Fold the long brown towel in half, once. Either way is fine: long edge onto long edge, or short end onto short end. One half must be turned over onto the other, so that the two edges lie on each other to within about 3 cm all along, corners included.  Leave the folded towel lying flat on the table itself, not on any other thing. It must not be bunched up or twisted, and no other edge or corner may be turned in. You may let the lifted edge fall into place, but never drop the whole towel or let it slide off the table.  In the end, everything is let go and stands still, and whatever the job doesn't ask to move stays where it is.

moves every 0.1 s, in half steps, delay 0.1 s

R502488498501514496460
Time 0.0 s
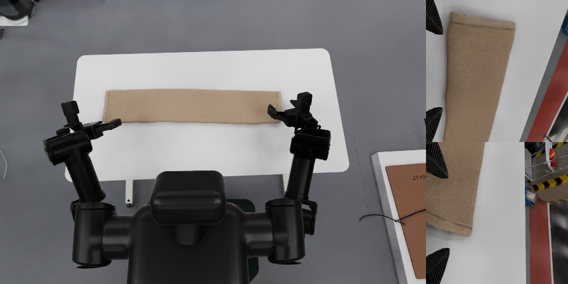C572 R569811395470557576595514527094e563763266 L400800369537570561590457495094e408764265

R505474495503530492460
R500472488505534493462
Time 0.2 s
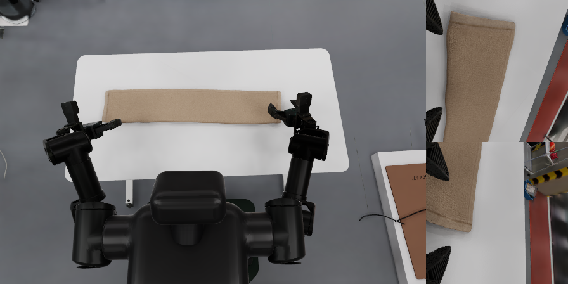C572 R571809395478558579597511520082e560764265 L400800369537570561590457495094e408764265

R502480482503534492478e460512466
R507488479501532492493e472508466
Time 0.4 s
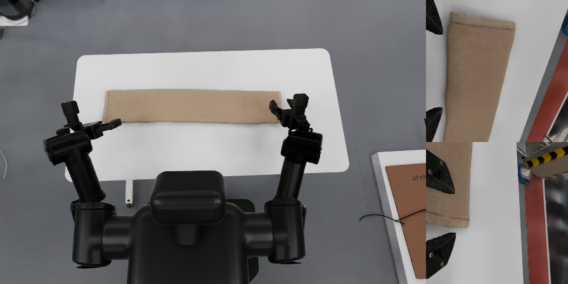C572 R572807394490557582599508507056e554766262 L400800369537570561590457495094e408764265

R503496476501524492500
R498500482503518496500
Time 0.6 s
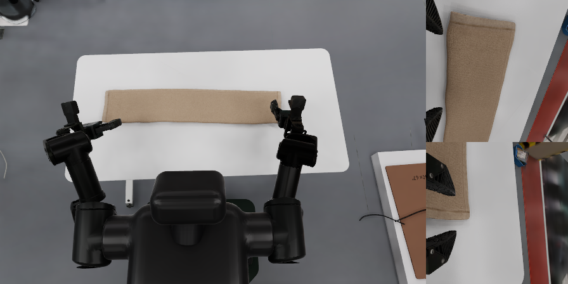C572 R573805392502556583600504495052e551766259 L400800369537570561590457495094e408764265

R500502484502516498500
R506500487500514498500e505500480
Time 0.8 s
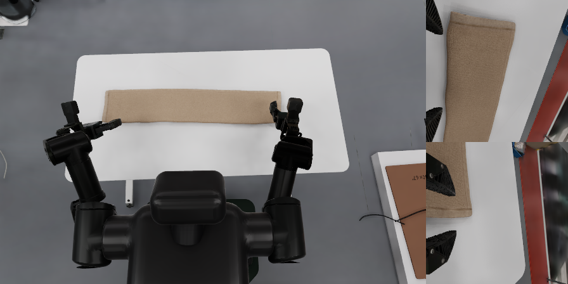C572 R573805390508556583599503489052e548767257 L400800369537570561590457495094e408764265

R506502487501514496500e517500480
R508502485501512494500
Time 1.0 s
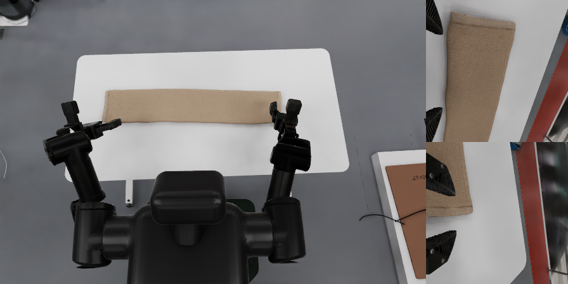C572 R574805389513555582599502483052e547767255 L400800369537570561590457495094e408764265

R502504486501512496500
R501502492500508498500
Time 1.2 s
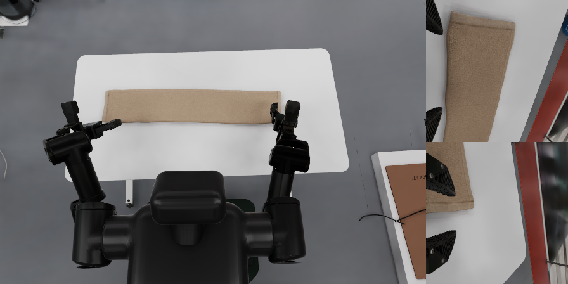C572 R575805387518555582598500478052e547767254 L400800369537570561590457495094e408764265

R494500497e513500494
Re519498495
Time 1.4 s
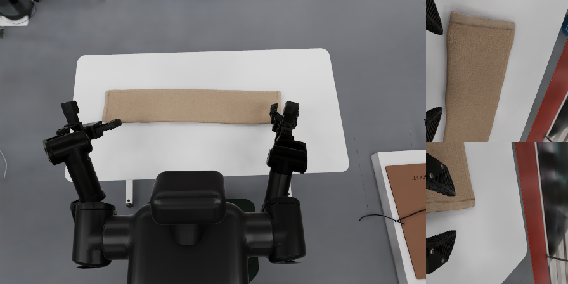C572 R575806387520555581597500476052e546767253 L400800369537570561590457495094e408764265

hold
hold
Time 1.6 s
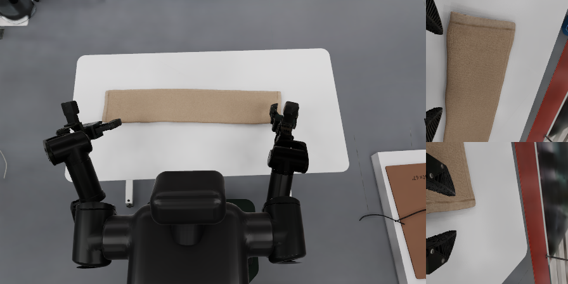C572 R575806386520555581597500476052e548767253 L400800369537570561590457495094e408764265

hold
hold
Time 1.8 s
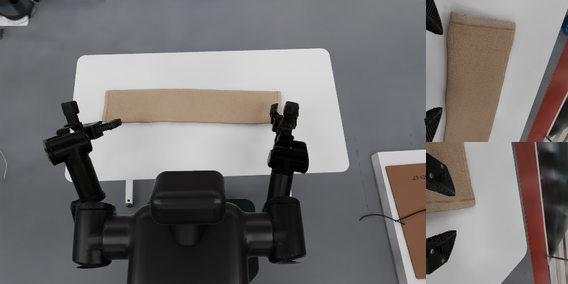C572 R575806386520555581597499476052e548767253 L400800369537570561590457495094e408764265

hold
hold
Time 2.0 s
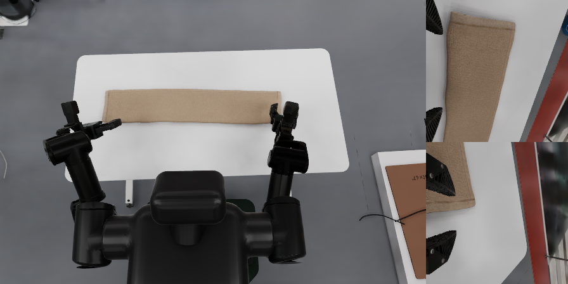C572 R575806386520555581597500476052e548767252 L400800369537570561590457495094e408764265

R501518510
R500532518
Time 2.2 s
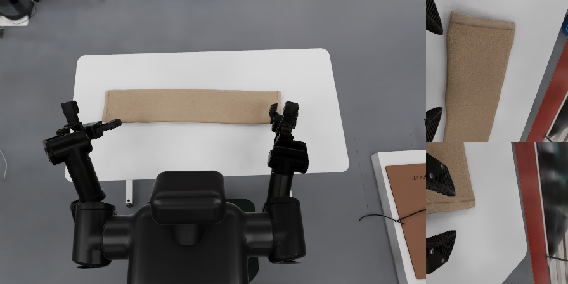C572 R575806387520554582597500476052e548767253 L400800369537570561590457495094e408764265

R498538516
R498520512e536496505
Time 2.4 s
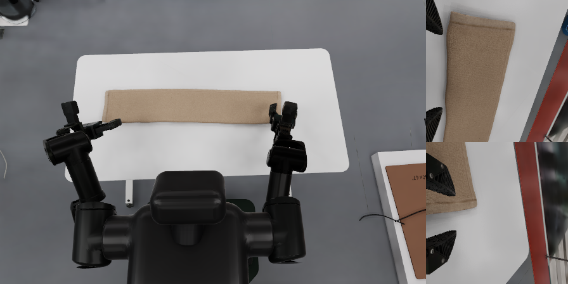C572 R575810388520554581597500476052e548767254 L400800369537570561590457495094e408764265

R499516510e546494502
R503518508
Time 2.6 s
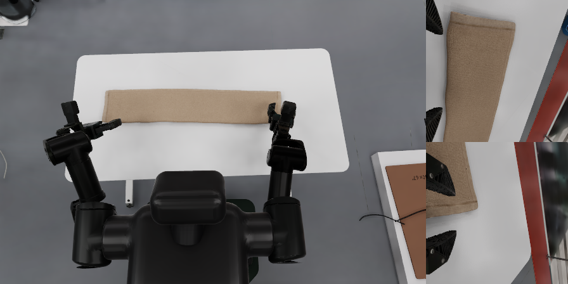C572 R574811390520554581597501476052e550767254 L400800369537570561590457495094e408764265

R499522506
R499514508
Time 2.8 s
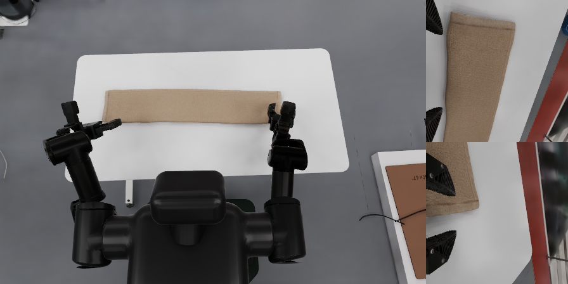C572 R574813390520554581597500476052e553766255 L400800369537570561590457495094e408764265

R501512508e535492507
R499512510e544490506
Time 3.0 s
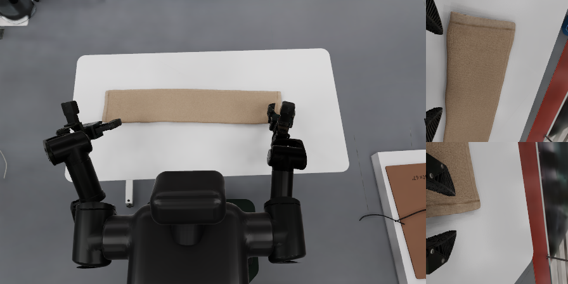C572 R574815391520554581597500476052e555766255 L400800369537570561590457495094e408764265

R505514507
R501510506
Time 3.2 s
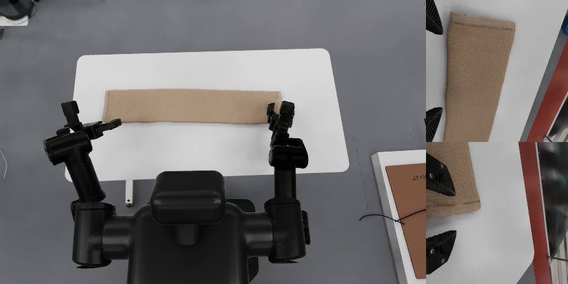C572 R574816392520554581597500476052e558765256 L400800369537570561590457495094e408764265

R499506504
Re514496502
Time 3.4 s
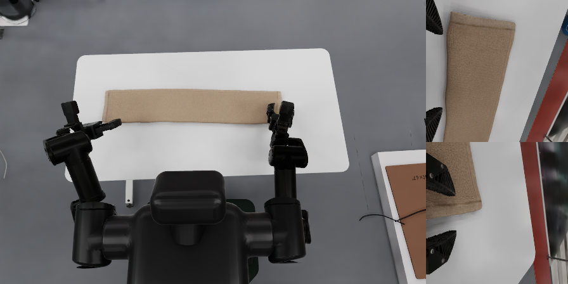C572 R574817392520555581597500476052e559765256 L400800369537570561590457495094e408764265

Re514496502
hold
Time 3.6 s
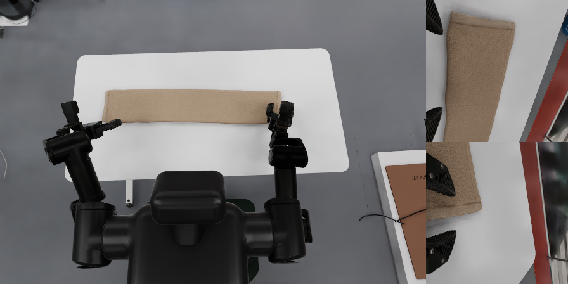C572 R574817392520555581597500476052e560765256 L400800369537570561590457495094e408764265

hold
hold
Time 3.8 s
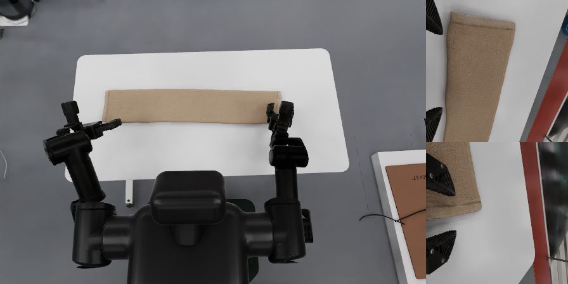C572 R574817392520554581597500476052e560765256 L400800369537570561590457495094e408764265

hold
hold
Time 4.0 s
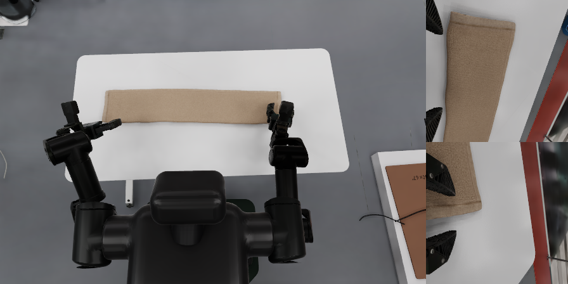C572 R574817392520555581597500476052e560765256 L400800369537570561590457495094e408764265

hold
hold
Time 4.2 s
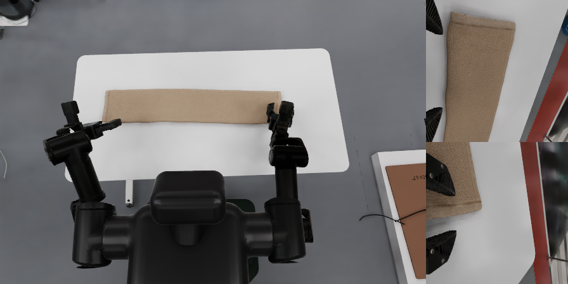C572 R574817392520555581597500476052e560765257 L400800369537570561590457495094e408764265

hold
hold
hold
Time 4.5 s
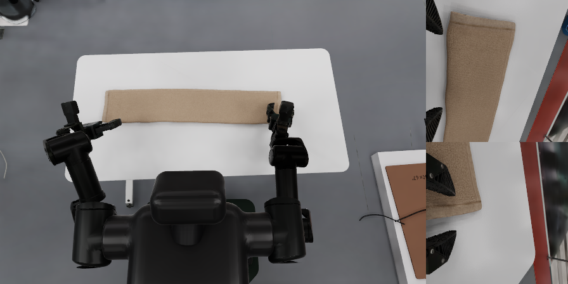C572 R574817392520555581597500476052e560765257 L400800369537570561590457495094e408764265

hold
hold
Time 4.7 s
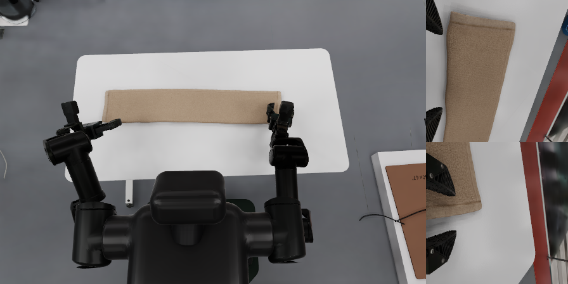C572 R574817392520555581597500476052e560765257 L400800369537570561590457495094e408764265

hold
hold
R500502500500500500460
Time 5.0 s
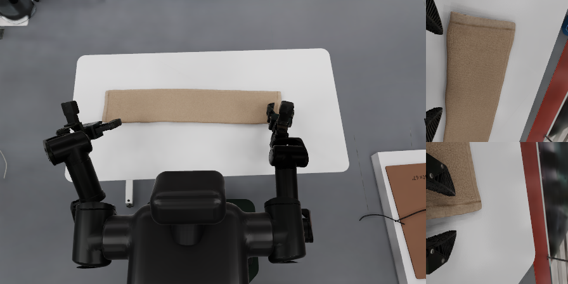C572 R574817392520555581597500476052e560765257 L400800369537570561590457495094e408764265

R500506500500500500460
R500504500500500500460
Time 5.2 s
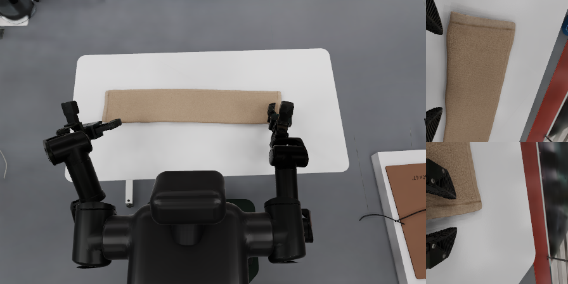C572 R574817393520554581597500476034e560765257 L400800369537570561590457495094e408764265

R500504498500500500476e512496500
R500504498500500500489e512496500
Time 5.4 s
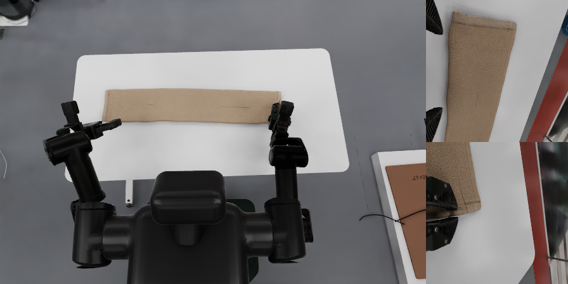C572 R574817393520554582597500476011e561765257 L400800369537570561590457495094e408764265

R503504496498500500491
R499504496498500500491
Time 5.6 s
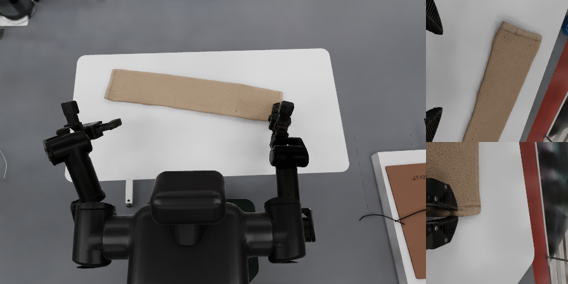C572 R574817393520554582597500476009e562764257 L400800369537570561590457495094e408764265

R498502498498500500492
R504456501506496497492
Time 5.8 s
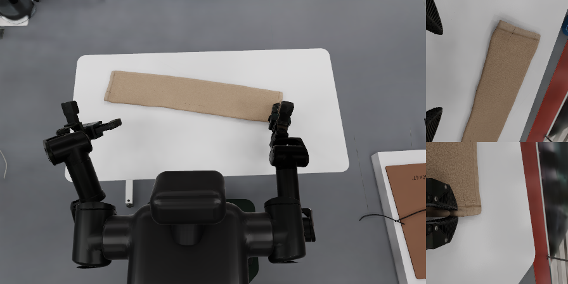C572 R574817393520554581597500476009e562764257 L400800369537570561590457495094e408764265

R510410503511494495492
R519386509513492492492
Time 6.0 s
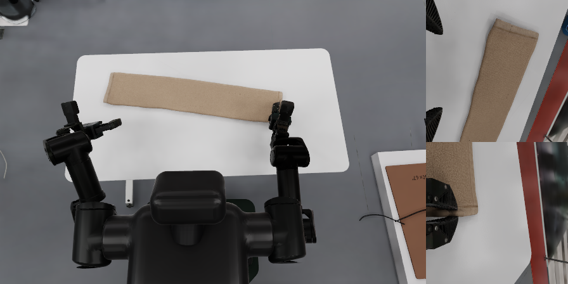C572 R574812393519552583598499478009e563764256 L400800369537570561590457495094e408764265

R521384511514492490492
R525386511512490489492
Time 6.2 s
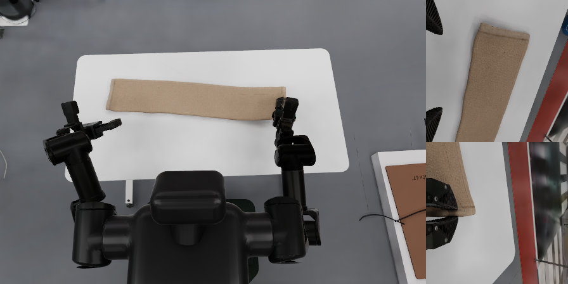C572 R576803393519549585598498480009e566763254 L400800369537570561590457495094e408764265

R526386514512488489492
R536386517510490487492
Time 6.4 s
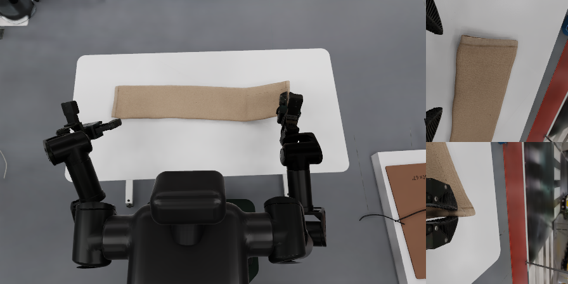C572 R577793394517545587599495483009e570762254 L400800369537570561590457495094e408764265

R538386519508492485492
R541382526508490485492
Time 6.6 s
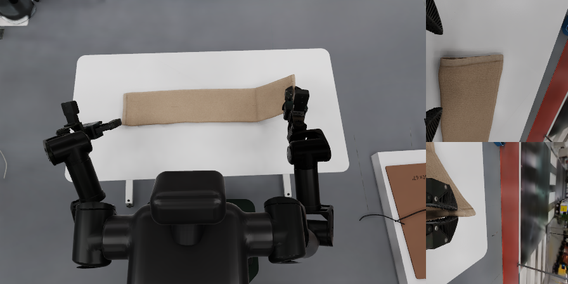C572 R581780396515542590599491488009e576759256 L400800369537570561590457495094e408764265

R541382528508490485492
R545382528506492485492
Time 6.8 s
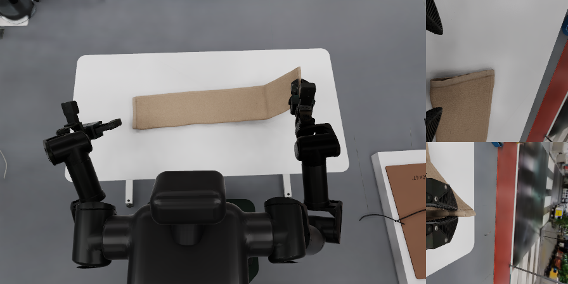C572 R585769398513539591599486492009e581756259 L400800369537570561590457495094e408764265

R541382528506492485492
R543378528508492483492
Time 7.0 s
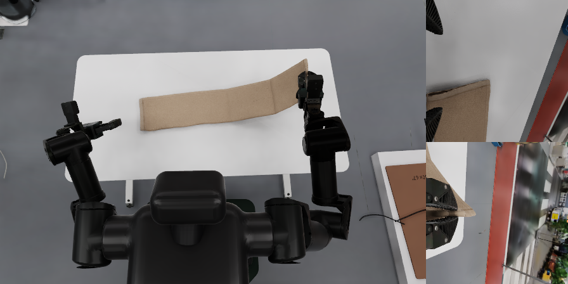C572 R589759401512538592598481495009e586751262 L400800369537570561590457495094e408764265

R541380528506492485492
R541382528504494484492
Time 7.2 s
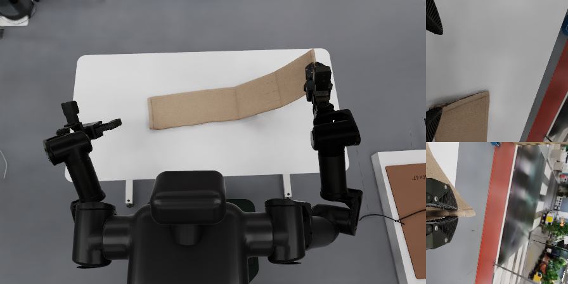C572 R593748403511536593597476498009e591746266 L400800369537570561590457495094e408764265

R541380528506494485492
R537382527506492485492
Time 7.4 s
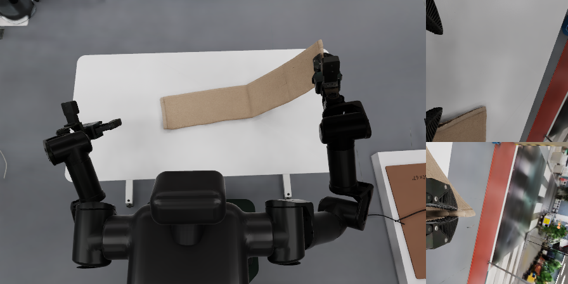C572 R596737406511534593596471500009e596740270 L400800369537570561590457495094e408764265

R537384525504492484492
R524426515503496490492e517462525
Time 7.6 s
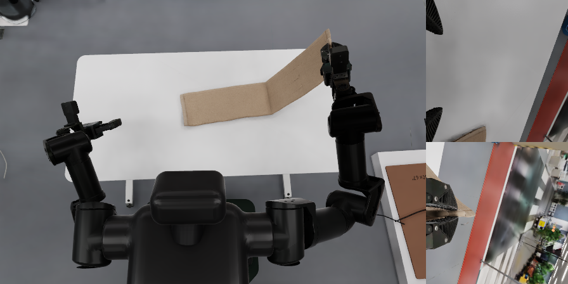C572 R600726409509533594594466503009e600734274 L400800369537570561590457495094e408764265

R509468505e500492512
R496498499
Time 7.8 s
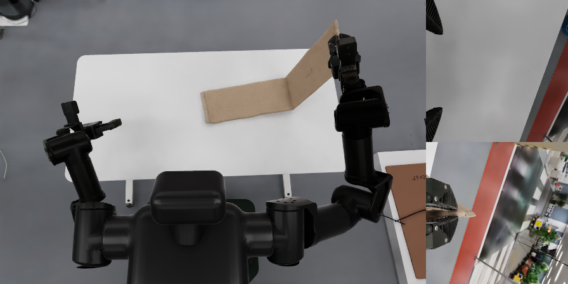C572 R602720410509531595593463503009e601730276 L400800369537570561590457495094e408764265

R498494500
R500494500
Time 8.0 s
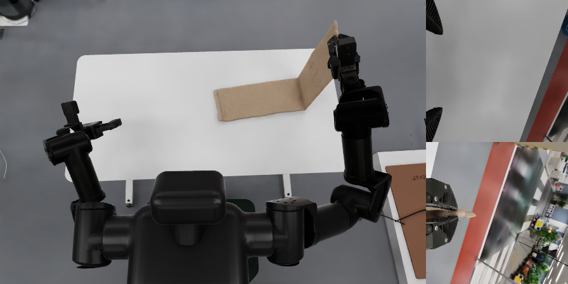C572 R602720410509531595593464503009e601731276 L400800369537570561590457495094e408764265

R500494500
R500496500
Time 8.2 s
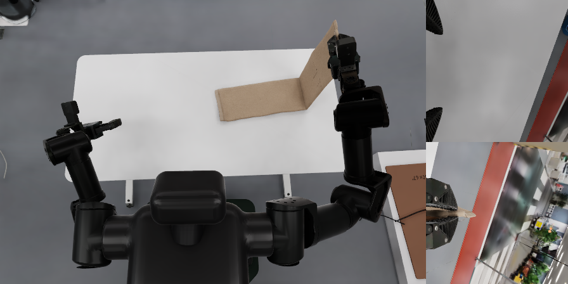C572 R602720410509531595593464503009e601731276 L400800369537570561590457495094e408764265

R500496500
hold
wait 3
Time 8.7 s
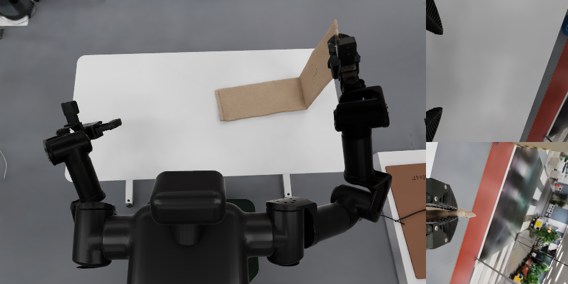C572 R602719410509531595593464503009e601731276 L400800369537570561590457495094e408764265

R472506496501502490492
R443514492503502480492
